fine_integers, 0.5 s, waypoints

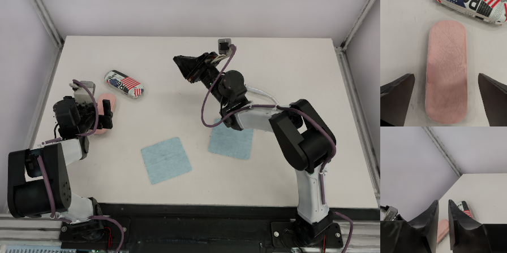R 452 69 240, 71 65 29, 66 -46 -59, 12. L 370 347 63, 89 -8 -45, -9 -100 0, 85. Camera -176 17 938, 49 2 -87, 3 -100 -1
45196,6933,24050,-14318,-517,-14668,1238,36995,34698,6259,26301,-1142,16244,8471

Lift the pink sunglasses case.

45193,6935,24052,-14317,-518,-14668,1202,36727,34499,4678,26355,-1221,16074,8520
